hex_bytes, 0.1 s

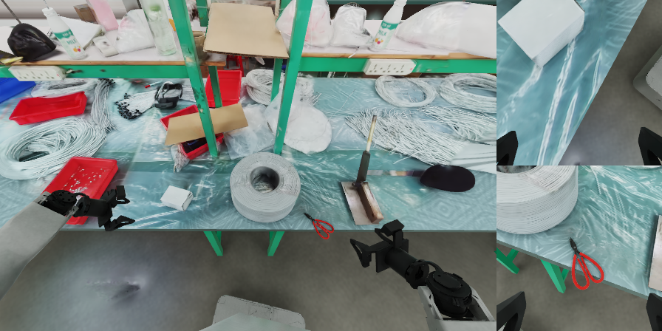R 363 627 179, -26 62 74, 94 0 33, 89. L -449 709 297, 46 85 25, 48 -1 -88, 89. Base. Head 12 54. Camera 885, 0 81 58, 100 0 0

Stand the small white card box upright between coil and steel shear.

80080080080080080001B80080080080080080001E8407F67F8800800
